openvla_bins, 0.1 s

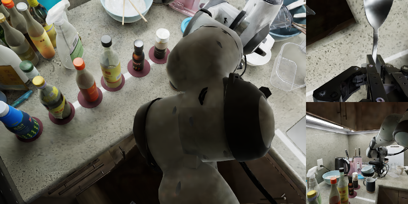R 281 -144 931, -6 37 93, -17 -92 36, 10. Camera 853, 7 -38 -92

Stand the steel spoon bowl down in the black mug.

131 121 117 135 137 120 0
